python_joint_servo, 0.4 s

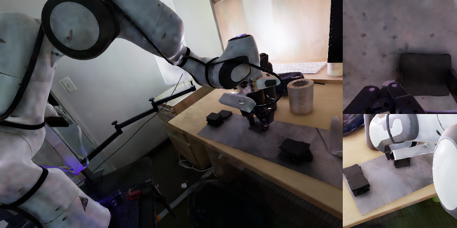R joints 7 48 6 -93 -7 141 0, 669 145 11, 0 0 -100, -26 97 0, 54. Camera 387 -373 457, -1 91 -42, 91 -17 -38
arm.servo_j([0.117, 0.837, 0.106, -1.626, -0.128, 2.466, 0.000])
arm.gripper.move(0.054)

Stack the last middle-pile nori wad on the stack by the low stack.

arm.servo_j([0.109, 0.735, 0.123, -1.681, -0.120, 2.411, -0.027])
arm.gripper.move(0.014)
